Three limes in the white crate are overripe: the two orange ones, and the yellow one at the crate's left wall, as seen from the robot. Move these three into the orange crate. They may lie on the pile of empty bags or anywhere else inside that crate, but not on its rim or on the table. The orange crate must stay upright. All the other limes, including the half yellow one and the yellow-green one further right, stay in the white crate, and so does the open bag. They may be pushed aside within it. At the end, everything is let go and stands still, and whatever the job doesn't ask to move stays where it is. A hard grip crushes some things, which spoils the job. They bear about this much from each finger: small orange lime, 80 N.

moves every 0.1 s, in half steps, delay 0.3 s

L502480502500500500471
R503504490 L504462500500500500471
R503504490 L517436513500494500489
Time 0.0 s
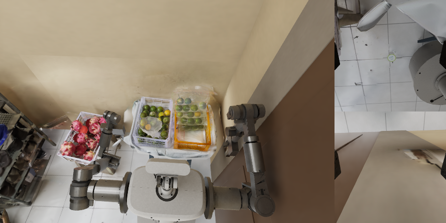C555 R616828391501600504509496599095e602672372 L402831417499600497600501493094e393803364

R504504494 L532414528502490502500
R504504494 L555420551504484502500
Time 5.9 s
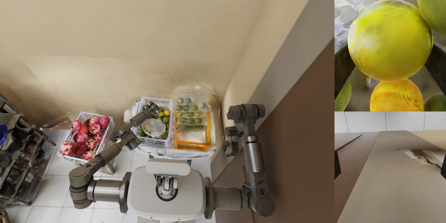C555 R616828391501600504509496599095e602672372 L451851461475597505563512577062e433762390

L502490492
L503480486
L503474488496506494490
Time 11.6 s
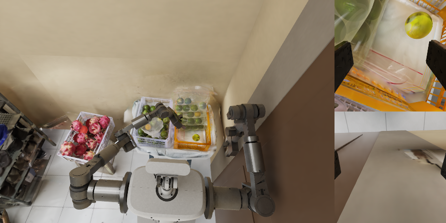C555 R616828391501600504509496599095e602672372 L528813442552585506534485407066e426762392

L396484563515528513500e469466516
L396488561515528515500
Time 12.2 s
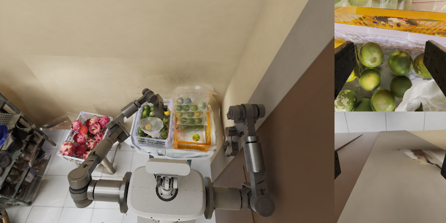C555 R616828391501600504509496599095e602672372 L495807461540592507501507400062e415749398

L397516554513532515500e498472504
L409532544511530513500e506482502
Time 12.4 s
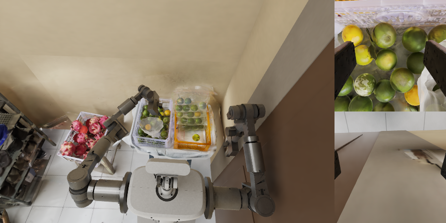C555 R616828391501600504509496599095e602672372 L484807468535593507487512402062e412744400

L422546531507528512500
L452564509502522508500
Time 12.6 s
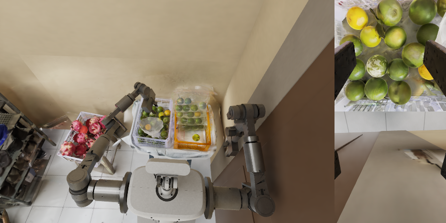C555 R616828391501600504509496599095e602672372 L471809474530595507474516405062e412740400

L476580493500514506500
L485592481498512504500
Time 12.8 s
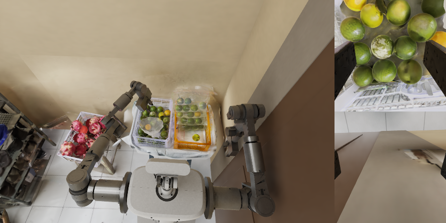C555 R616828391501600504509496599095e602672372 L463815477526596506462516409062e412739400

L486598473498510504500
L488582475498508502500
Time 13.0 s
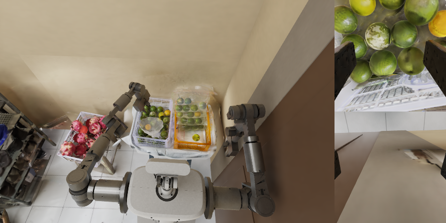C555 R616828391501600504509496599095e602672372 L460822477525597506457516411062e413741400

L491568477496506502500e501544488
L495544484
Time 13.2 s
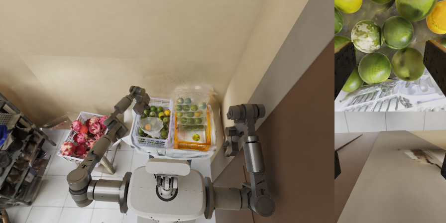C555 R616828391501600504509496599095e602672372 L459832474524597504453515413062e413746399

L499528488e496524494
L498514494
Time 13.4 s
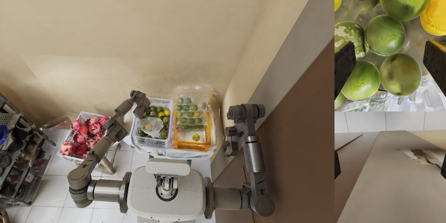C555 R616828391501600504509496599095e602672372 L457840473523597503451514414062e413751398

L498504498
hold
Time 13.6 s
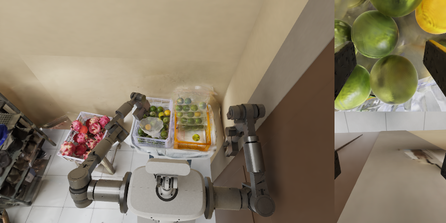C555 R616828391501600504509496599095e602672372 L458843471523597502450513414062e413753397

hold
hold
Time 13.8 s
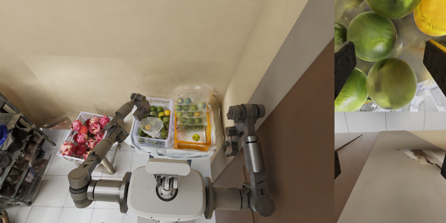C555 R616828391501600504509496599095e602672372 L458843471523597502450513414062e413754397

L497500486494492500500
L494500470490484501500
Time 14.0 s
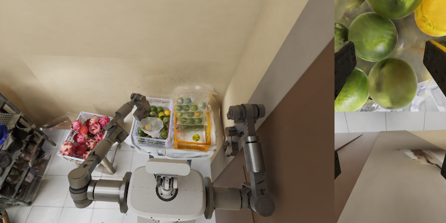C555 R616828391501600504509496599095e602672372 L458843471523597502450513414062e412754397

L494506464488480501500
L494510460486480501500
L498512464486480499500
